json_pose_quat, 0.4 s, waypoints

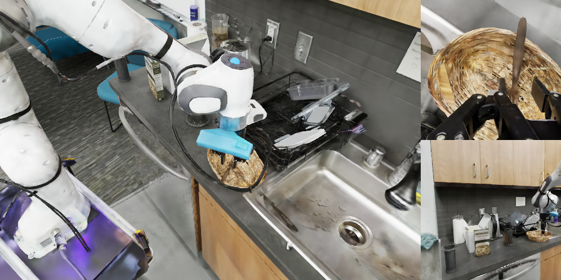R 373 -367 204, 1 0 -100, -24 97 0, 37. Camera -109 -656 851, 57 43 -70, 59 -80 0
{"arm": {"position": [0.373, -0.367, 0.204], "rotation": [0.006, -0.119, 0.993, 0.001], "gripper": 0.037}}

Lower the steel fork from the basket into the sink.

{"arm": {"position": [0.375, -0.363, 0.154], "rotation": [0.002, -0.106, 0.994, 0.000], "gripper": 0.030}}
